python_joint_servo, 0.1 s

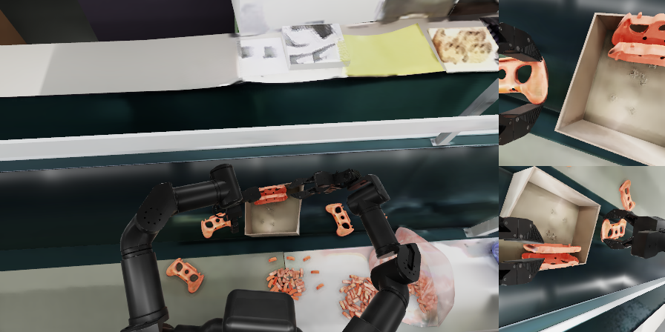R joints -60 -43 59 -64 -21 -7 77, 562 -139 136, 0 71 -70, 96 21 20, 25. L joints -108 20 -118 -88 91 71 -13, 438 107 68, -3 7 -100, -92 -38 1, 68. Camera 61 22 1287, 46 2 -89, 7 -100 1
right.servo_j([-1.052, -0.744, 1.022, -1.112, -0.368, -0.128, 1.348])
right.gripper.move(0.025)
left.servo_j([-1.886, 0.356, -2.066, -1.537, 1.588, 1.240, -0.234])
left.gripper.move(0.068)

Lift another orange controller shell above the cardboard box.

right.gripper.move(0.026)
left.servo_j([-1.894, 0.356, -2.075, -1.542, 1.590, 1.236, -0.235])
left.gripper.move(0.050)
